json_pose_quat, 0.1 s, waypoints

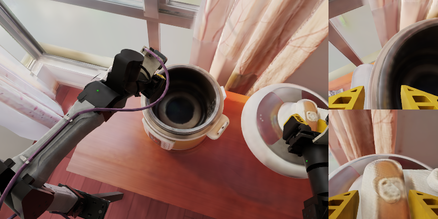R 395 -282 375, 92 4 -39, 5 -100 2, 47. L 470 132 258, 75 -26 -61, -38 -92 -7, 33. Camera 151 -2 839, 34 11 -93, 31 -95 0
{"right": {"position": [0.395, -0.282, 0.375], "rotation": [0.006, -0.832, -0.023, -0.554], "gripper": 0.047}, "left": {"position": [0.470, 0.132, 0.258], "rotation": [0.053, 0.878, -0.188, 0.438], "gripper": 0.033}}

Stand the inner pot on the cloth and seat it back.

{"right": {"position": [0.399, -0.281, 0.386], "rotation": [0.002, -0.820, -0.023, -0.572], "gripper": 0.001}, "left": {"position": [0.473, 0.130, 0.238], "rotation": [0.055, 0.876, -0.185, 0.443], "gripper": 0.034}}
